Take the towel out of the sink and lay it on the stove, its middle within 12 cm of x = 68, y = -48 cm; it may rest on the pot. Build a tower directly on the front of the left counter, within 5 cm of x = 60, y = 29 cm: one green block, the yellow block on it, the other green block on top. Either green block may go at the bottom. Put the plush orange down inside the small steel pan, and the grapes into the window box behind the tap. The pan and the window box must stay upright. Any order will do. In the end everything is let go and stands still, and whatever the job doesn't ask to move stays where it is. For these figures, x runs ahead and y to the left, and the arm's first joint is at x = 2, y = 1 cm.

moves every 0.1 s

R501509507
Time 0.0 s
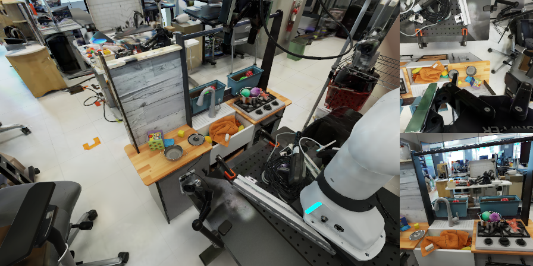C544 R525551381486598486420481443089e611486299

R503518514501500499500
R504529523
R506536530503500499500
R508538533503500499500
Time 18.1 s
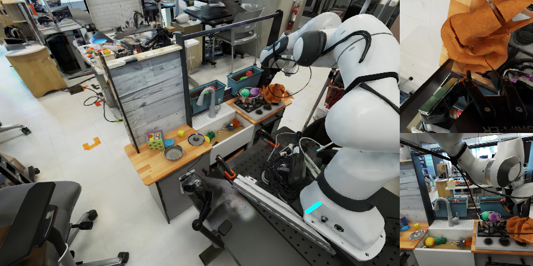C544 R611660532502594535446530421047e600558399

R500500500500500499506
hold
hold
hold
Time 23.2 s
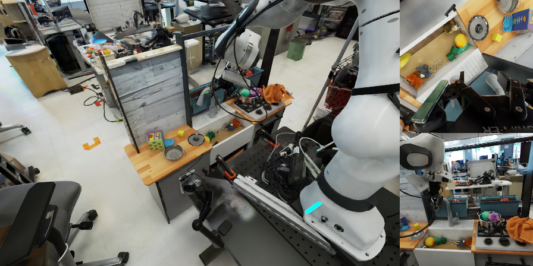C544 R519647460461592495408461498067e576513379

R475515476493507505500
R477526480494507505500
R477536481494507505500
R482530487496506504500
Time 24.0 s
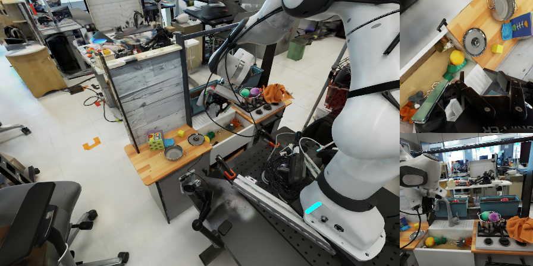C544 R511664451457590489410458512067e572522384

R486537502499504504500
R486539502499504504500
R486543502499504504500
R488534503500503504500
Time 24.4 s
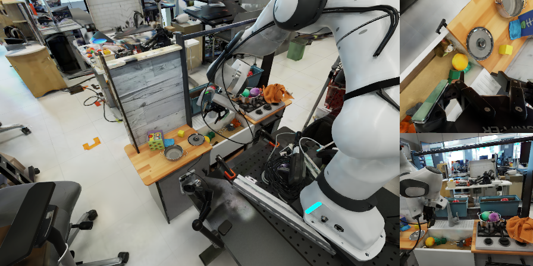C544 R510676450456589487410458516067e571531389

R488537503500502504500
R488536504501502504500
R488536505501502504500
R489532504501502504500
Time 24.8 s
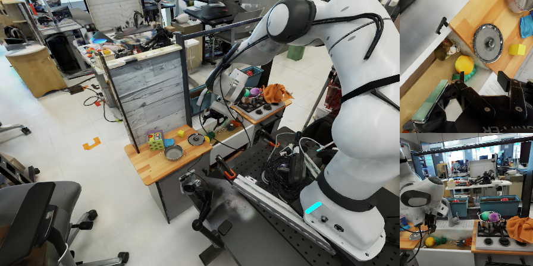C544 R509687449456589486411458518067e570539392

R490528505502501504500
R490523505502501504500
R491518505502501504500
R491515505502501504500
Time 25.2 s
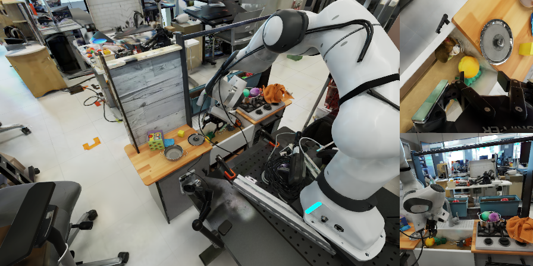C544 R508694449455588486411458519067e569546393

R491512505503501504500
R492510505503501504500
R492509504502500504500
R493509503502500504500
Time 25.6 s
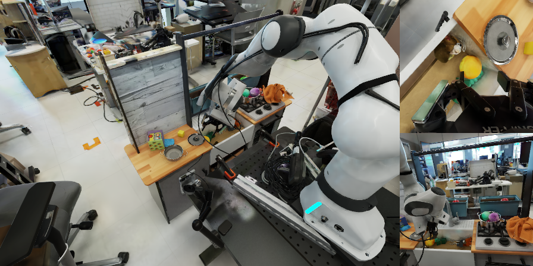C544 R508698449455588486411458519067e569549394

R493509503502500503500
R493506503502501503500
R493503503502501503500
R493501503502500503500
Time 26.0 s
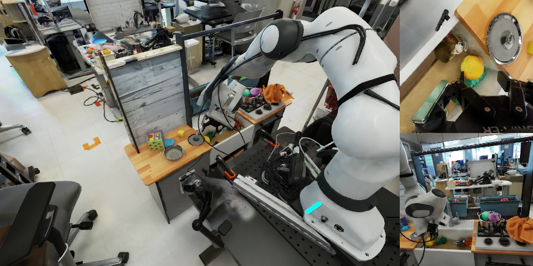C544 R508700449455588486411458519067e569551394

R493499502502500503500
R493499502502500503500
R495500501502501503500
R497500501
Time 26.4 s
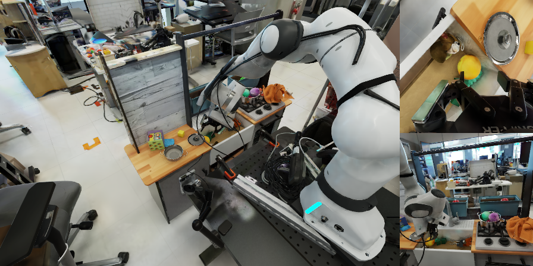C544 R506699450453588488412456519067e569552394

hold
hold
hold
hold
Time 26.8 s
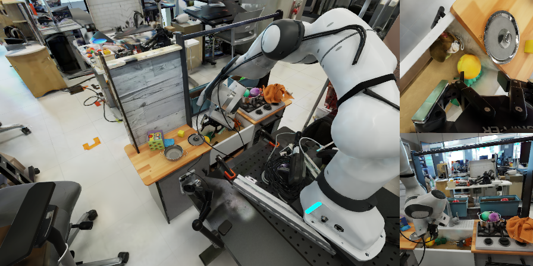C544 R506700450452587489413454519067e570552395

hold
hold
hold
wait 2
R500505499501502501500
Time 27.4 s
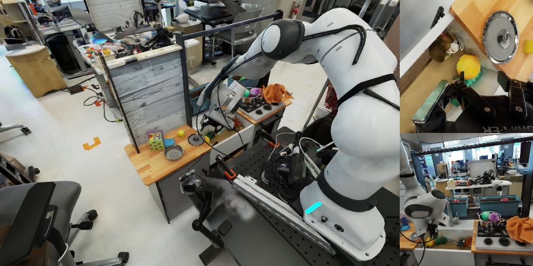C544 R506699450452587489413454519067e570552395

R499510499502504503500
R498517498502506505500
R499522497502507507500
R500524498502506506500
